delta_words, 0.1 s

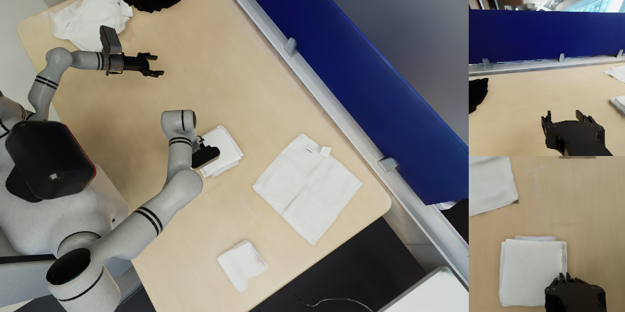R -139 1034 319, 0 100 0, -85 0 -53, 9. L -286 928 641, 73 59 34, 41 2 -91, 64. Camera 1069, 0 96 30, 100 0 0

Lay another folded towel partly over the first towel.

R right 4 up 19 away 2 tipaway 1 tipleft 1 close 9
